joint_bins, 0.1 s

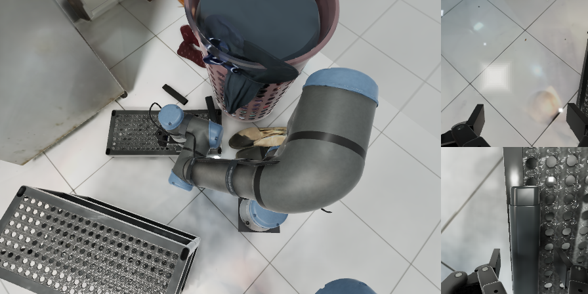R joints -110 -92 -138 -45 89 -21, 276 -488 84, -9 0 -100, 1 -100 0, 60. L joints -46 -53 -110 -84 71 39, 373 297 488, 48 1 -88, 0 -100 -1, 88. Camera 149 -203 999, 1 -30 -95, -100 -3 0

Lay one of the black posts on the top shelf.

128 126 127 131 128 128 163 128 128 128 128 128 128 255
